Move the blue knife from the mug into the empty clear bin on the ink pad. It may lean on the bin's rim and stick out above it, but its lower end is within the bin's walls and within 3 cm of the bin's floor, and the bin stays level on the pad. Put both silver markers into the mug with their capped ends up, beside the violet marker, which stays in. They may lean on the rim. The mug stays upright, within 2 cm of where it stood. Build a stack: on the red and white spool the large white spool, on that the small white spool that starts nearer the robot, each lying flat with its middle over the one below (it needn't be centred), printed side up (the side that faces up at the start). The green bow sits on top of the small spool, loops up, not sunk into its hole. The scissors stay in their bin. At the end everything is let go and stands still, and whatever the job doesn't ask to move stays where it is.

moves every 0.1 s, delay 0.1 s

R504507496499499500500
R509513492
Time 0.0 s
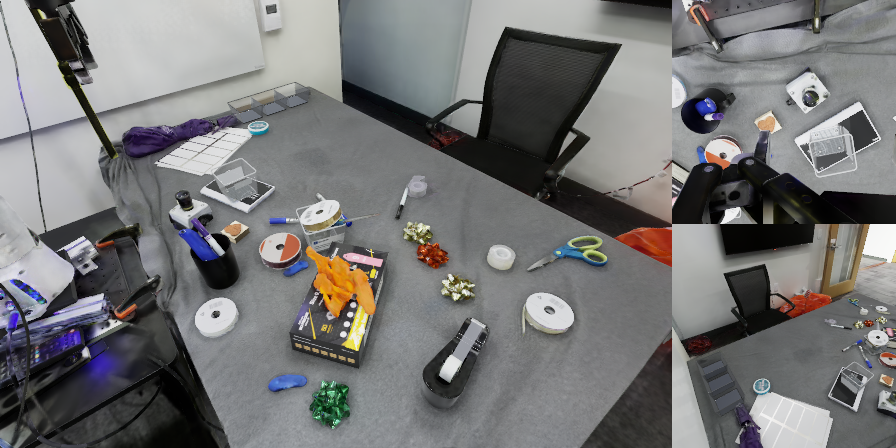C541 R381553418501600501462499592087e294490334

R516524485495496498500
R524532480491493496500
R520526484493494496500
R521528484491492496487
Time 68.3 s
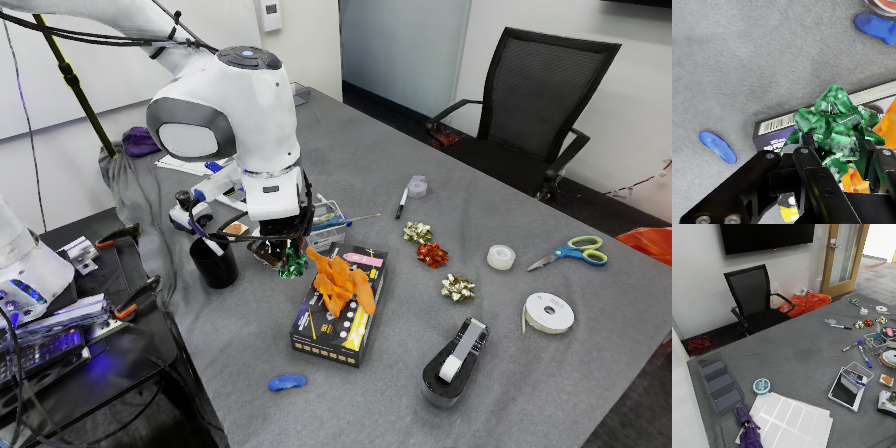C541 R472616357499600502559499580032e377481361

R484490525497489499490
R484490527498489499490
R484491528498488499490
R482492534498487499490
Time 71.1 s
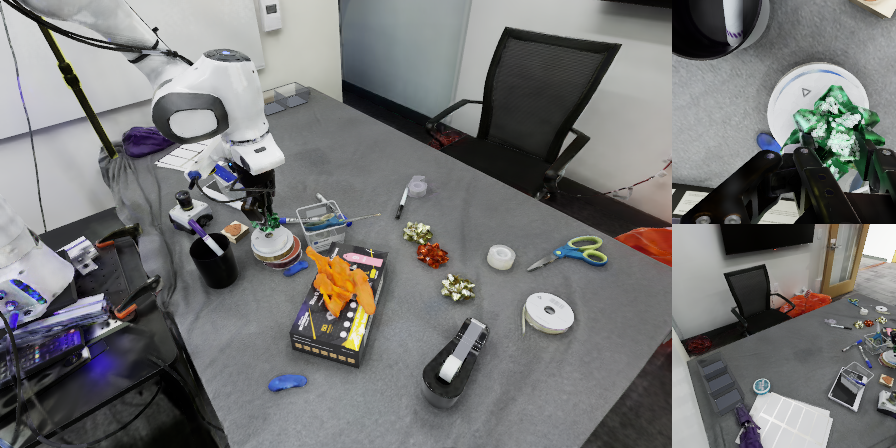C541 R453627398499600501519499598032e375480370

R504499499
R504499499
R503499499
R502500499
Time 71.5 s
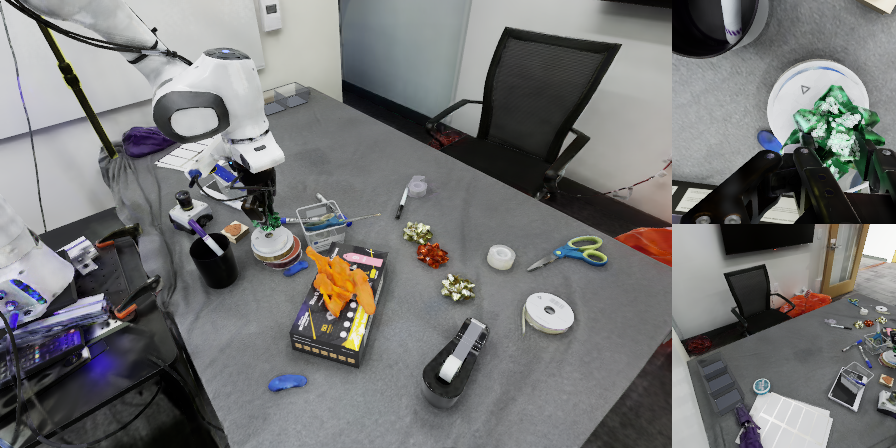C541 R454627398500600500519500598032e375480370

hold
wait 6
R500506500
R500512500
R500516500
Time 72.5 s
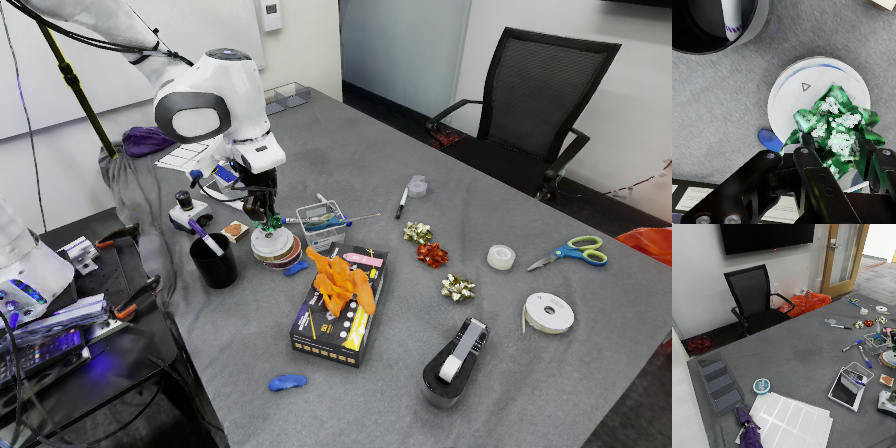C541 R454627397500600500519500598032e376481371

R501514501
R502513501
R503511501
R503510501
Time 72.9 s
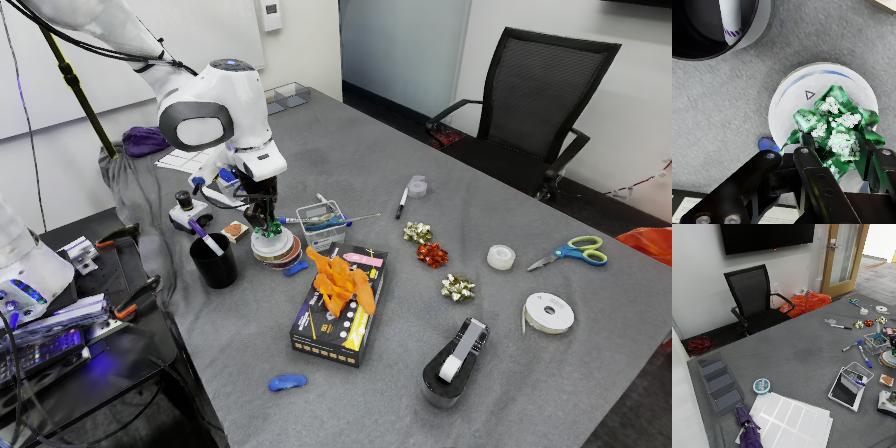C541 R454631397499600500519501598032e379482371

R503509501
R502509502
R502509502
R502507502
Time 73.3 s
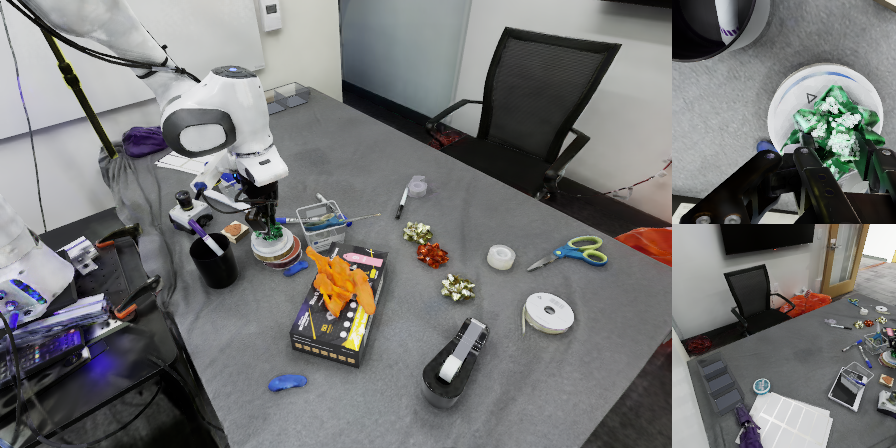C541 R454634397499600499519501598032e381483371

R503504501
R503502501
R503501501
R502501501501500499540
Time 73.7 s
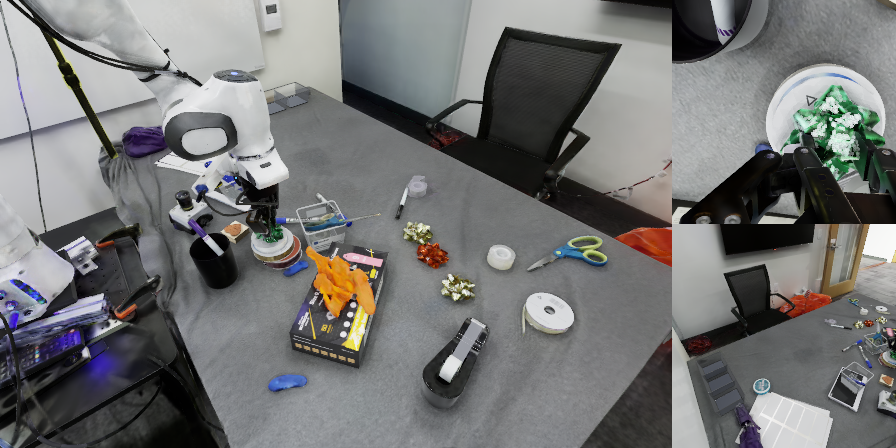C541 R454635397499600500519501598032e382484371

R502501501501500499540
R501501501501500499540
R500500500500500499540
R500500500500500500539
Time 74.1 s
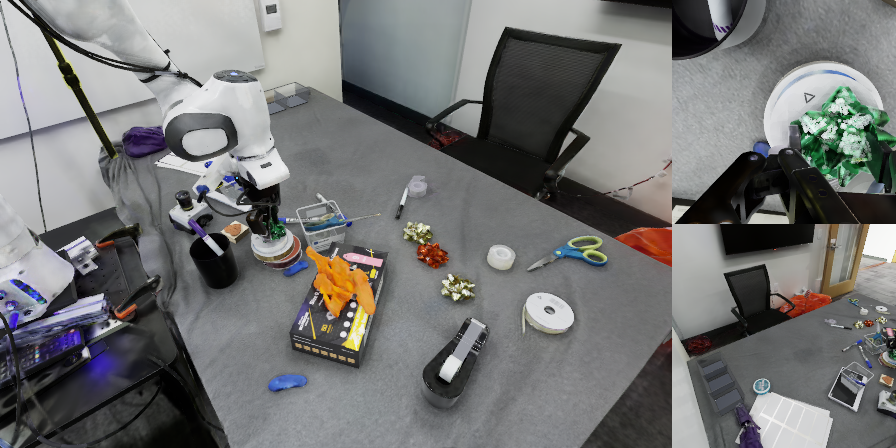C541 R455636398500600500519500598053e382484371

R499500499500500500530
R499500499500500500521
R499500499500500500512
hold
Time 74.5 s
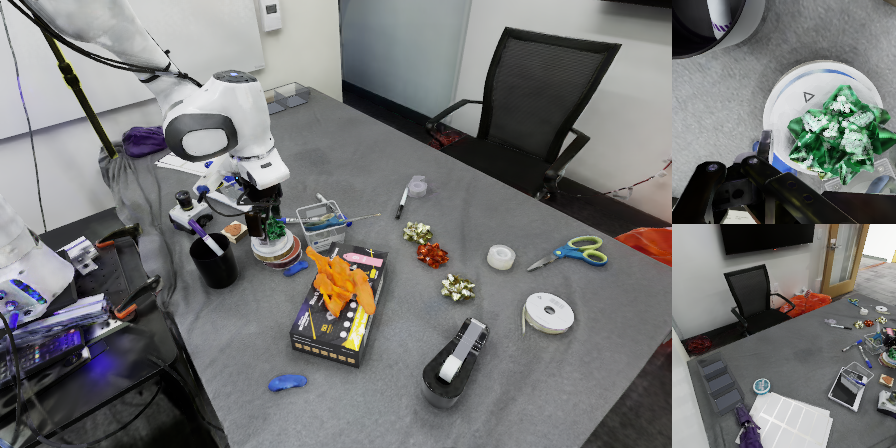C541 R455636398500600500519500598086e382484371

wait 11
R500492502
R501485505
R501475505
R500467505
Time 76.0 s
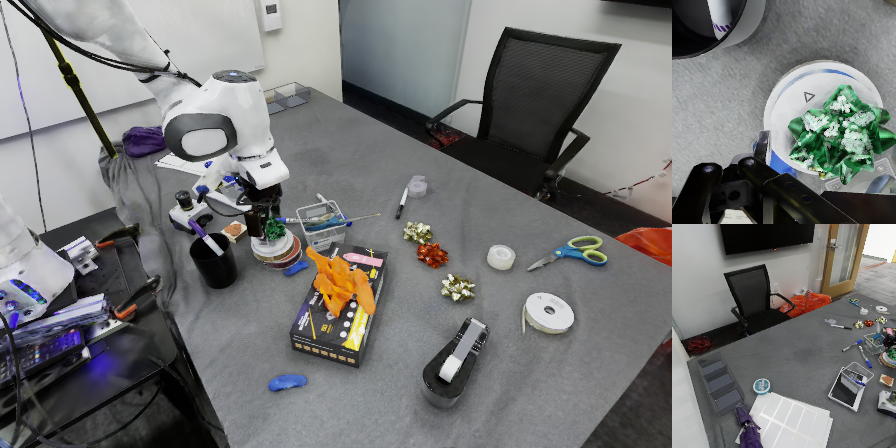C541 R455635398500600500519500598087e382484371

R498462504
R495459503500499501500
R493456508500498500494
R492454513500496499494
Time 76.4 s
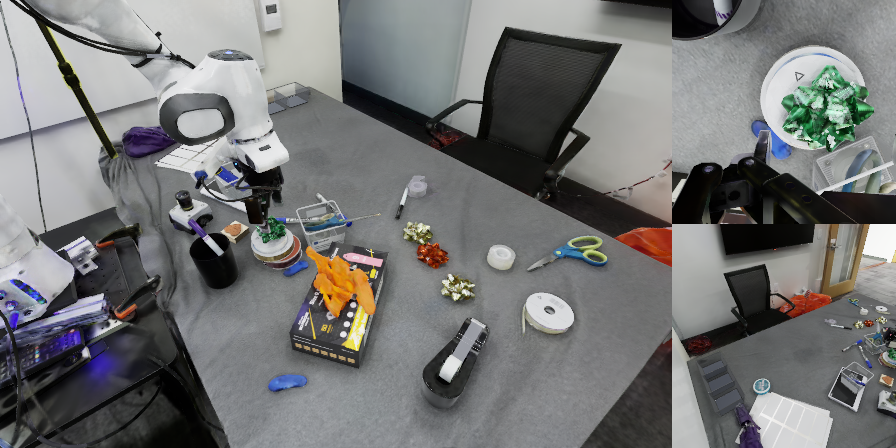C541 R457626399503600500519500598087e376481371

R489460525500494498473
R488467536499493497478
R487475537499493497481
R487492539499493496464
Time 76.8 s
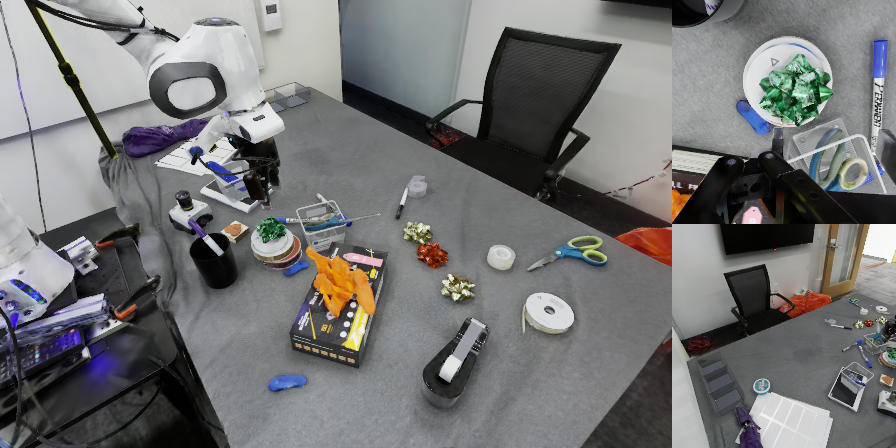C541 R457616406508600500513498599064e369477372

R489506538498493495474
R492513533499494495475
R494524529499495495485
R497530524500495496494
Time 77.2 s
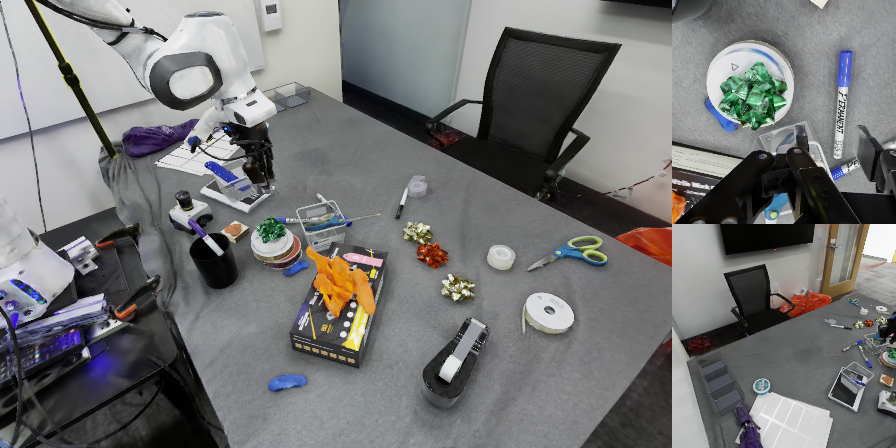C541 R454616417514599500505500600036e368477374

R499532520500496496500
R500530516500497497500
R501523512500498498500
R502518511
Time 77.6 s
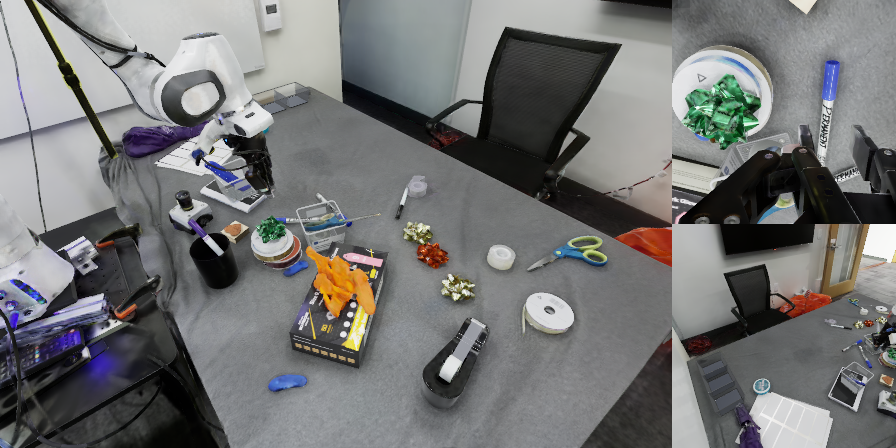C541 R453625422518598500500500600033e374480377

R504513510500499498500
R505511509
R506510509
R506510509499499499500
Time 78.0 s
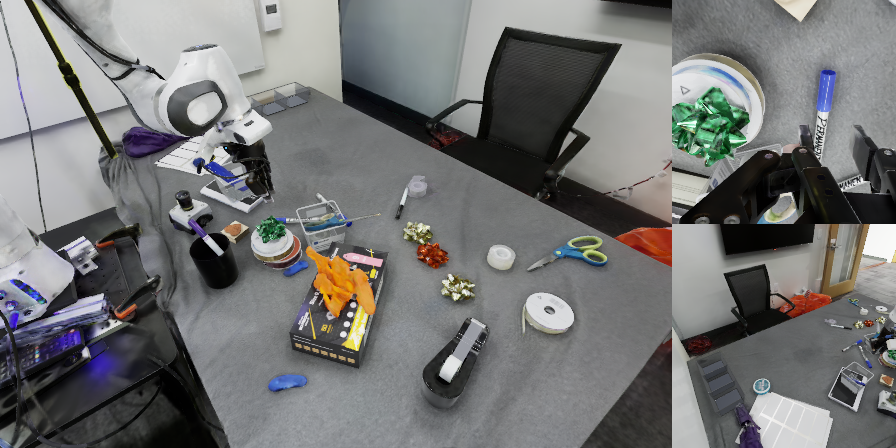C541 R452629424519598501499499600033e377482379

R507510509
R507510509
R507509508
R507506506
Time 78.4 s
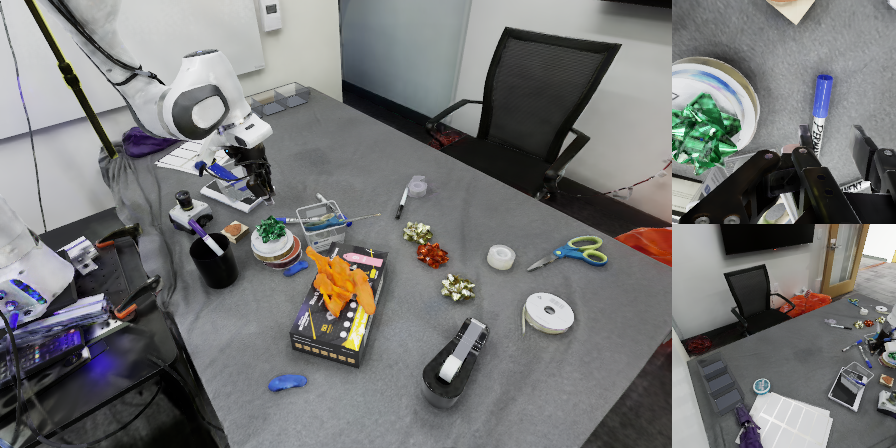C541 R451632425519598500498500600033e379484380

R507504505
R507502504
R507501504
R507501504
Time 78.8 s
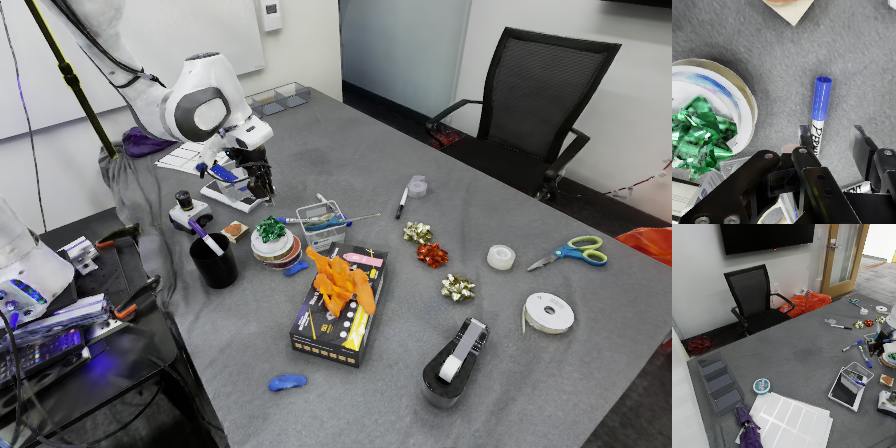C541 R451633425519598500498500600033e380484381

R507501505
R506501504
R504501503
R502501500
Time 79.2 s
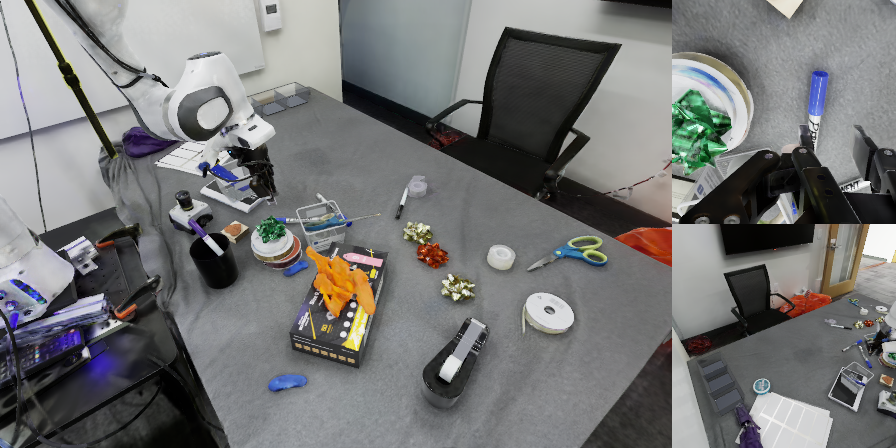C541 R453633426520598501498500600033e380485381

hold
hold
hold
hold
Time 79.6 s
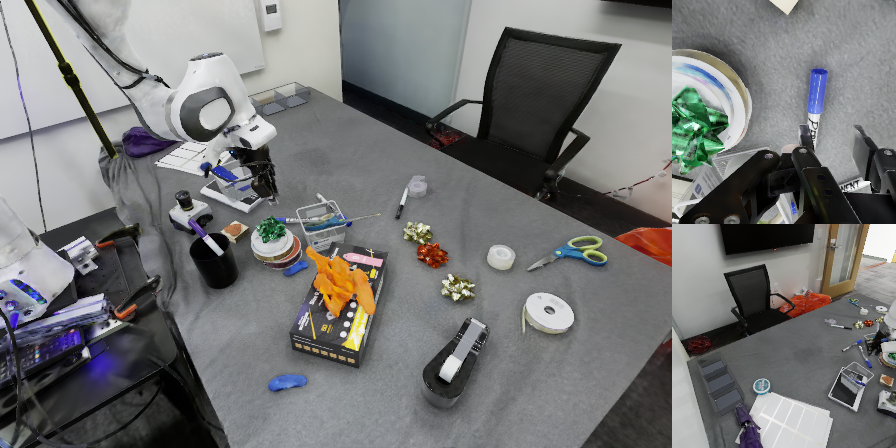C541 R453633426520598501498500600033e381485382

hold
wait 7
R498511500
R498524500
R498524500
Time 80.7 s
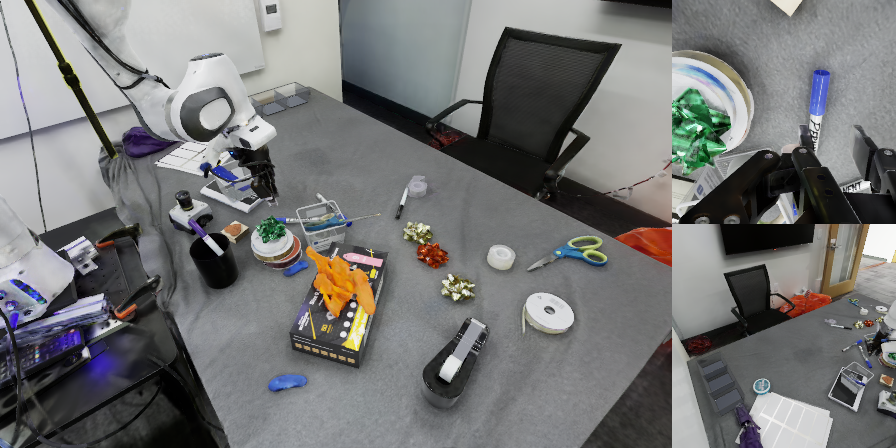C541 R453634426520598499498501600033e381486382

R499530503
R502530506503500499500
R503530506503500498500
R503528506503500499500
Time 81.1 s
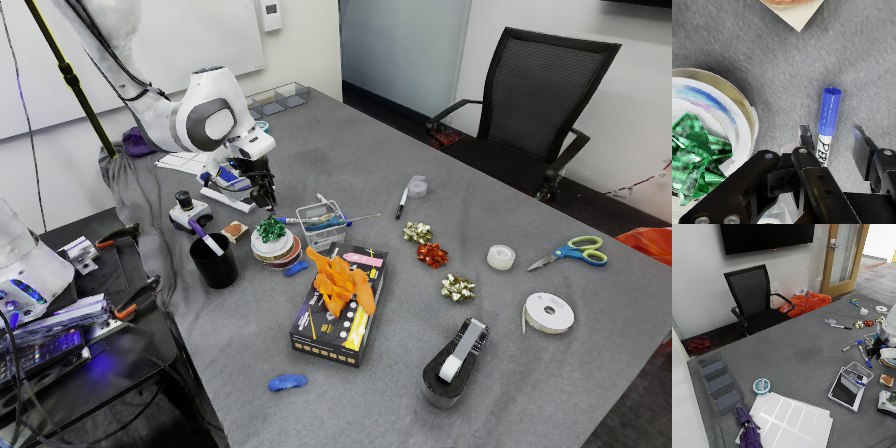C541 R452641425520598497498503600033e384489385

R503525506503499499500
R504520507503499499500
R504517506503499499500
R504516506503500499500
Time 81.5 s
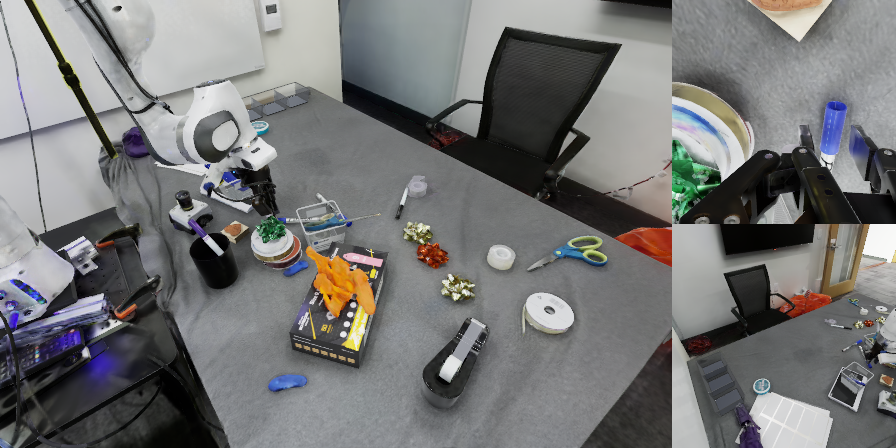C541 R452647425520598497498503600033e387492389

R503513506504500499500
R503514506504500499500
R503514505503499499500
R503512505503499499500
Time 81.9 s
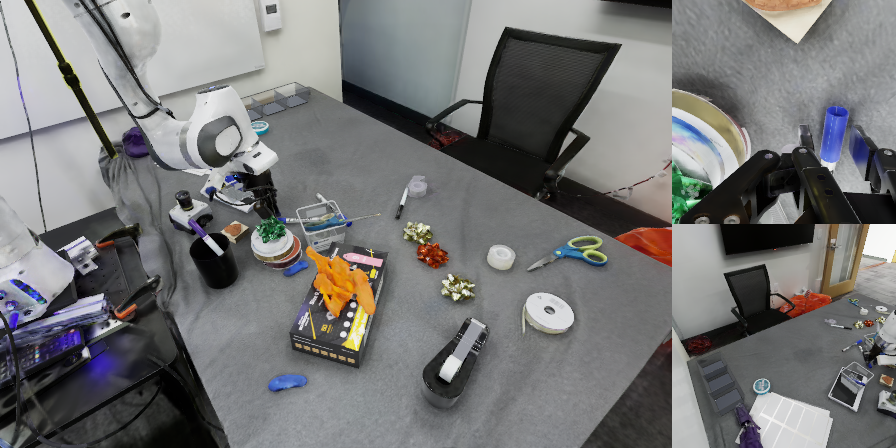C541 R452649425520598498498503600033e388494391

R502510505503499500500
R502507506503500500500
R502506505503500500500
R501505505503500500500
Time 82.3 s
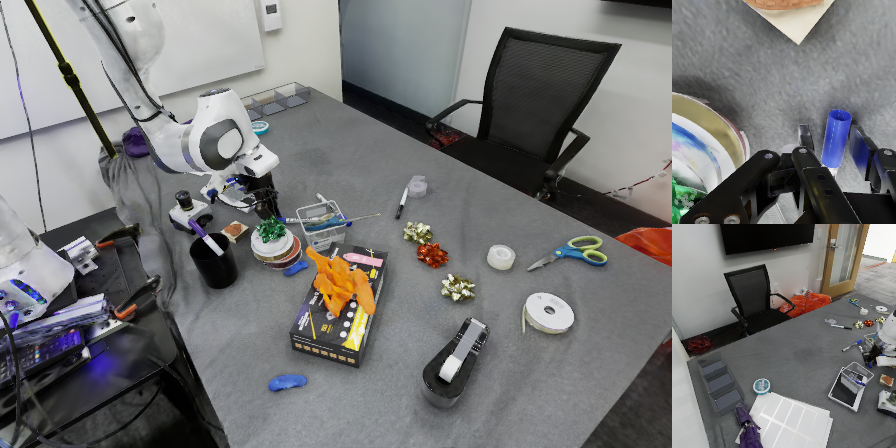C541 R452651425520598498498503600033e389495392

R501505505503500500500
R500505504503500500500
R501504503502500500466
R501502501502500500466
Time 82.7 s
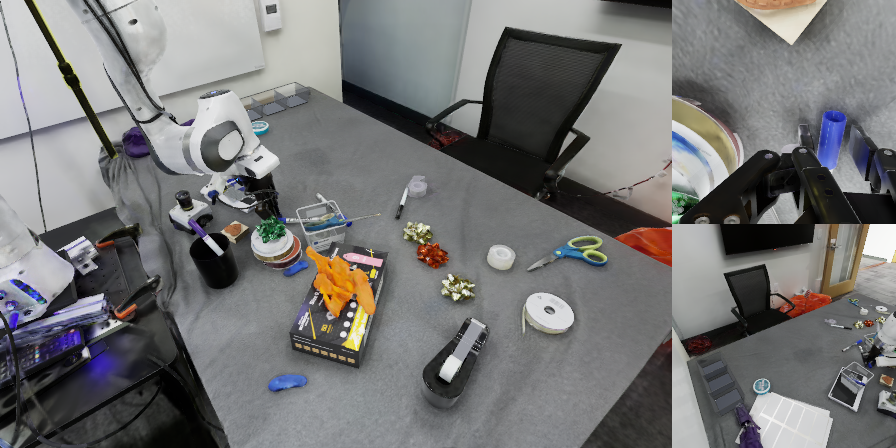C541 R452652426520598499498501600032e390496392

R501501500501500500469
R501500499500500500478
R500500500500500500484
R499500500500500500484
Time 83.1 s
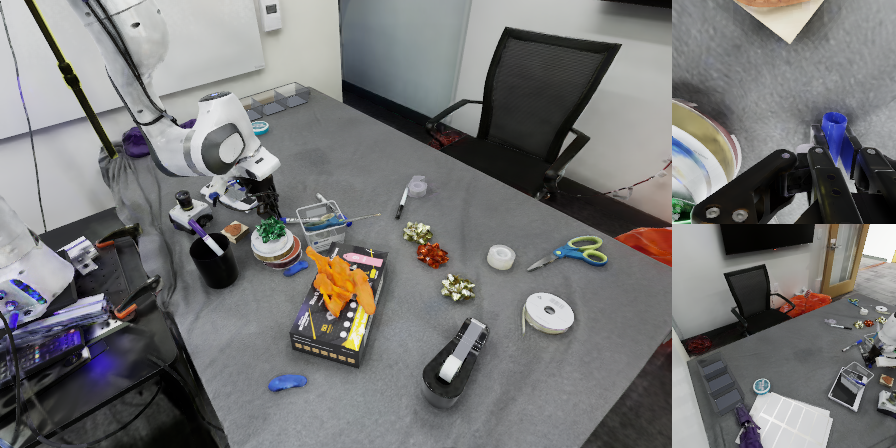C541 R453652426520598501498500600016e390497392

R499500500500500500484
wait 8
R495491503
R491482507
R488474509
R486467509499500501490
R485463504497498502490
R485461498495497504490
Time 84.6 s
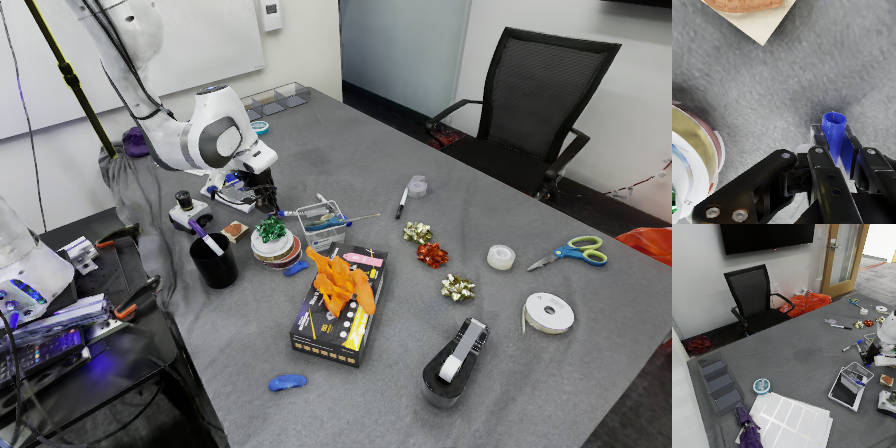C541 R451648431521598503497498600016e388494391

R483455489493494507490
R482449482492491509490
R478442471490487513490
R474438463488484515490
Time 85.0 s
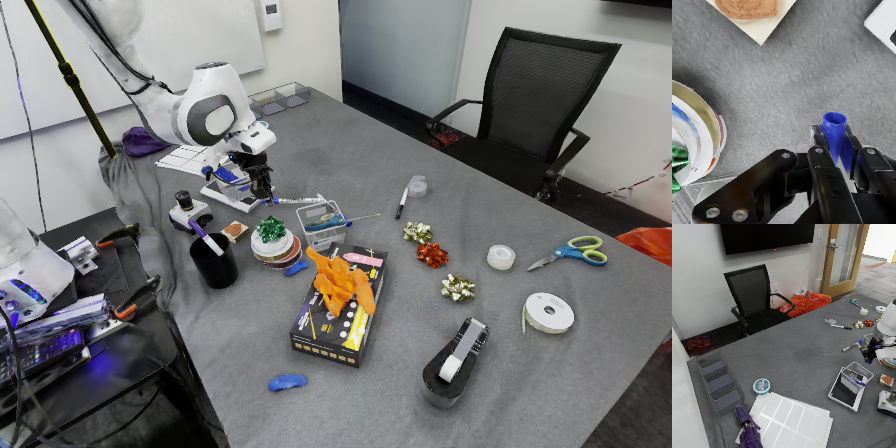C541 R448638431514599499492502600016e383488384

R472438457487482517490
R471441455487481517490
R471445456487481518490
R472449457487481518490
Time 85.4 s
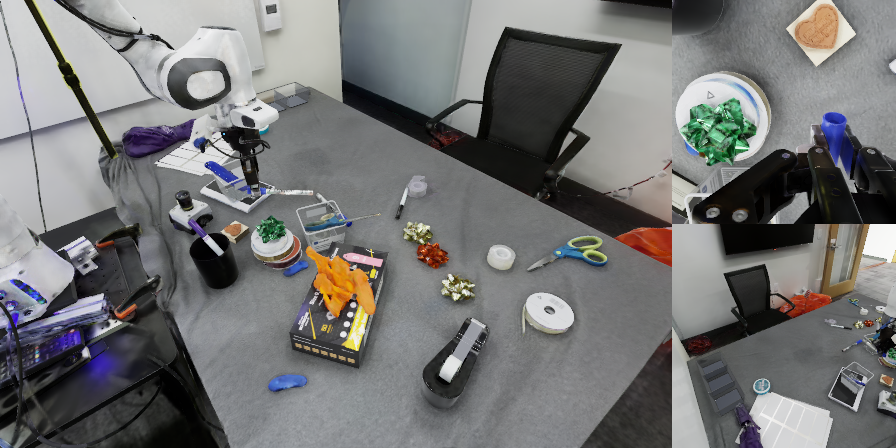C541 R443623421499599489475511596016e372480377

R475451459488481518490
R477453461488482518490
R478454461488482519490
R479455461489482519490
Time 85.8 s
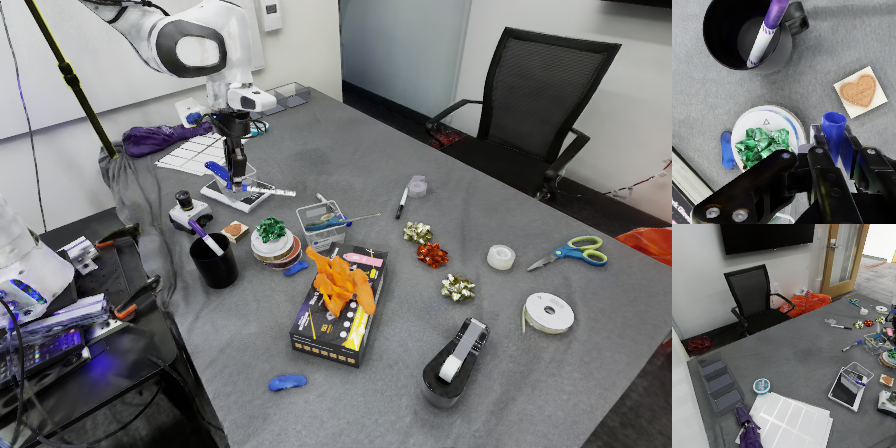C541 R436611409485596474455517588016e365476375

R480455461489482519490
R481455460488482519490
R482455457488482518490
R483455455487481518490
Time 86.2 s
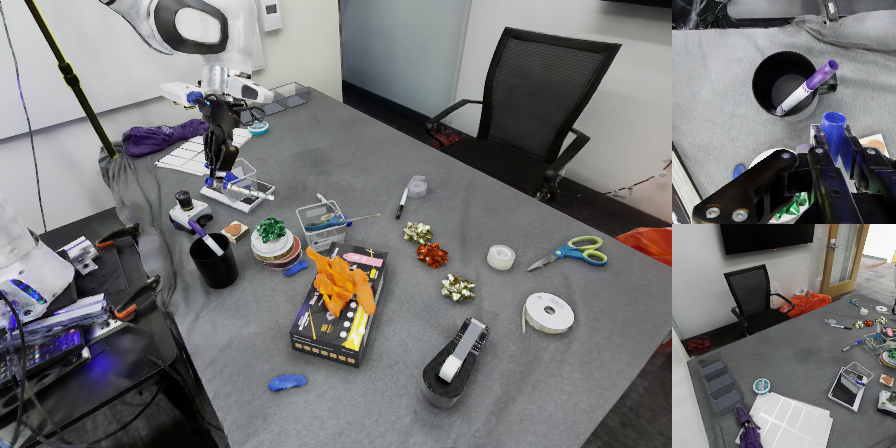C541 R430601398473588461438515577016e362475374

R482455452487481518490
R482455451487481518490
R482458451488483516490
R482460452489484515490
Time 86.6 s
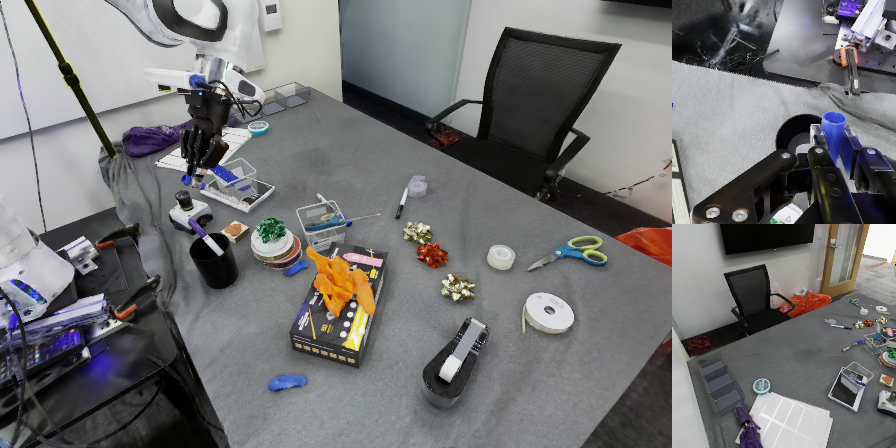C541 R425591385467577445423511562016e359474374

R483465456491486512490
R482475457492488511490
R481483459492489509490
R482488462493491508490
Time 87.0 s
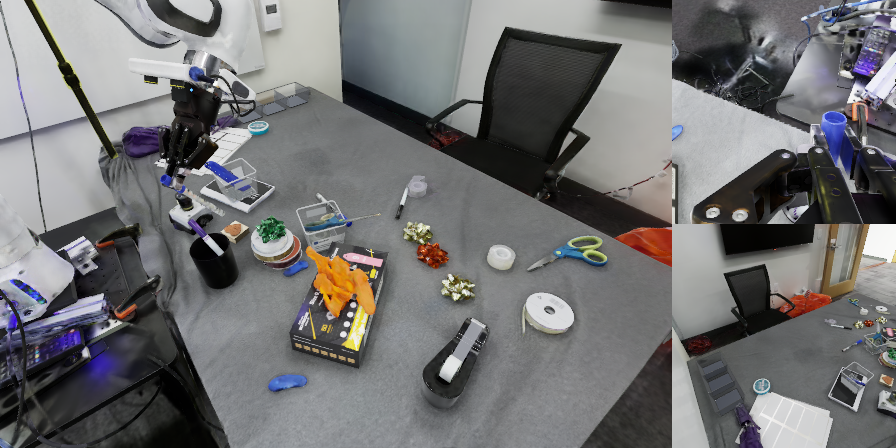C541 R421585375465568435414505551016e356473373

R485490469494493506490
R488493476495495505490
R492496482496496503490
R494498485497496503490
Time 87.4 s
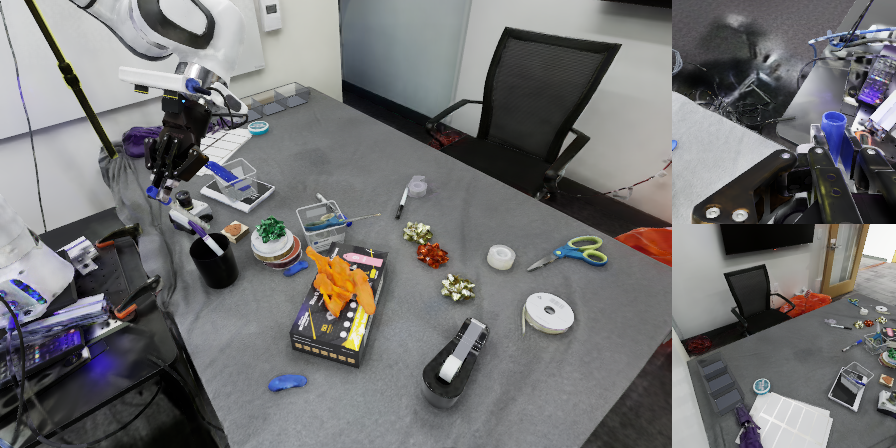C541 R418586368465563430411501546016e355473373

R496499487497496502490
R498501488497496502490
R499503490498496501490
R500504491498496501490
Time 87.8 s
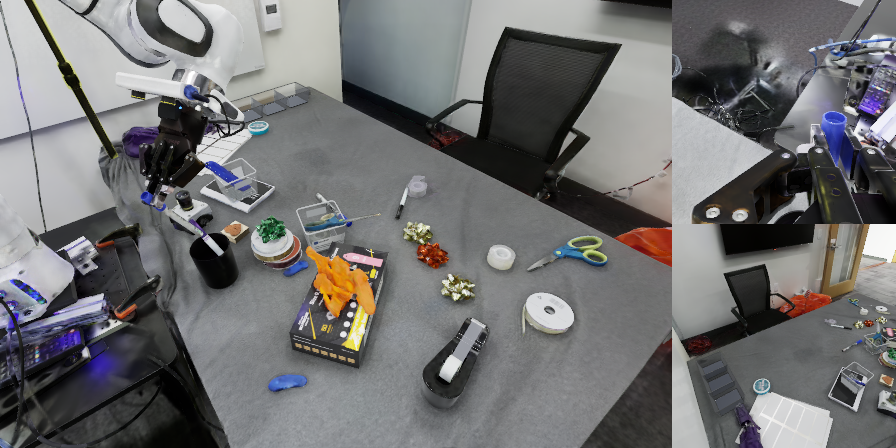C541 R416588366465560428410500544016e355473373

R501504492498497501490
R501501493498497501490
R502499494
R503497495
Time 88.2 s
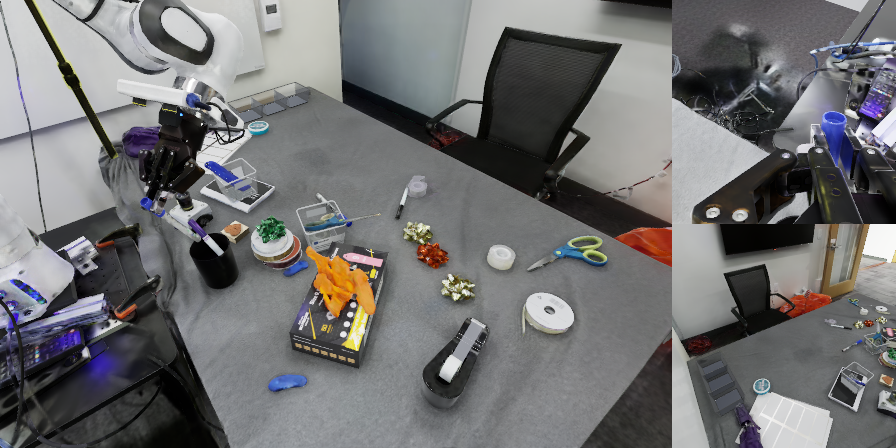C541 R415590365465559427410499543016e357473373

R503496495
R503495495
R502496496
R501496497
